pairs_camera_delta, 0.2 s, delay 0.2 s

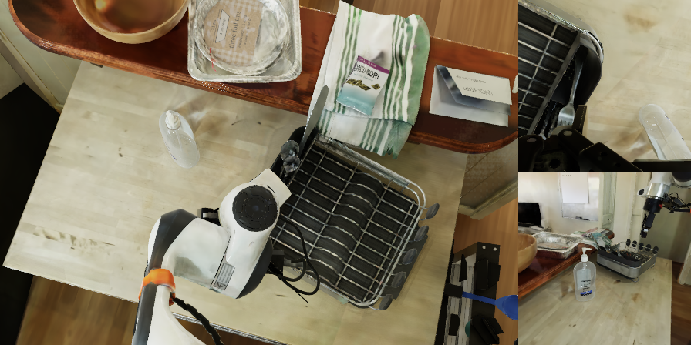R -51 95 1243, -13 12 98, -99 -5 -13, 84. Camera 1518, 0 -28 -96

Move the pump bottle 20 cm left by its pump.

position x=-38 y=-52 z=+18 rotation rx=+7.7 ry=+0.8 rz=-3.5
